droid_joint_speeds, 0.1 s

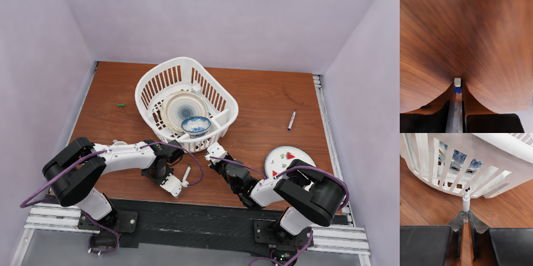R joints 54 94 16 62 23 -16, 265 -63 72, 83 49 -26, 56 -75 36, 8. L joints -45 92 43 -43 -7 75, 189 188 12, 4 11 -99, -86 50 2, 11. Camera -122 -12 906, 49 2 -87, 7 -100 1

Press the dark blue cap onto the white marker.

[0.08, 0.01, 0.01, 0.02, 0.05, 0.02, 1.00, 0.06, -0.15, 0.03, -0.05, 0.06, 0.04, 1.00]
